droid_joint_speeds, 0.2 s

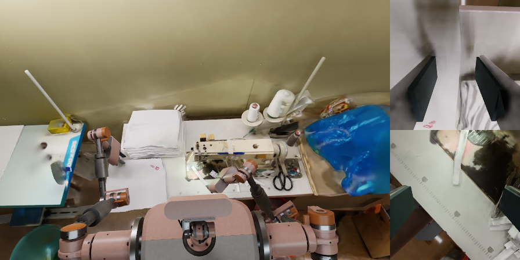R joints 120 -87 -120 -114 26 111 -2, 338 -93 118, 30 32 -90, 73 -69 0, 77. L joints -120 -90 84 -83 -13 113 -91, 527 423 41, 0 -26 -96, 100 4 -1, 35. Camera -95 10 1301, 54 -2 -84, -5 -100 -1

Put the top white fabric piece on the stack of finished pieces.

[0.00, 0.00, 0.00, 0.00, 0.00, 0.00, 0.00, 0.00, 0.01, 0.00, 0.00, 0.02, 0.00, -0.03, 0.00, 0.57]
